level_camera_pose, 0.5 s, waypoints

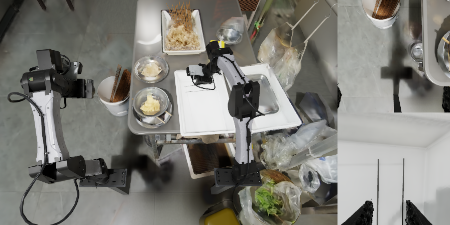R 147 863 643, -44 89 9, -11 -15 98, 32. L -339 645 435, 2 88 47, 100 -2 0, 94. Camera 952, 0 88 47, 100 0 0
R537716411456589509489485598032 L415661359502588547600498500094

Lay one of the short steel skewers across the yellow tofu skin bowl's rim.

R538729409458591500489495599032
